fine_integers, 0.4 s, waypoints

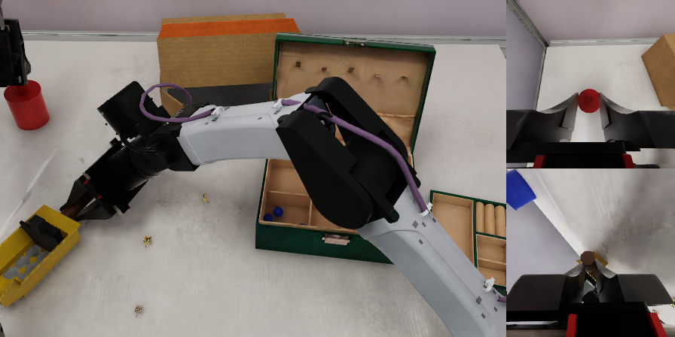R 274 262 35, 8 73 -68, -36 -61 -70, 18. L 510 396 121, 92 -2 -40, -3 -100 0, 39. Camera -246 -5 699, 67 0 -74, 1 -100 1
27432,26194,3496,-22703,4712,902,1792,50985,39579,12090,26141,-378,17189,3928

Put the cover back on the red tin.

27505,26267,3223,-22698,4667,804,4640,50988,39572,12099,26136,-383,17189,4034
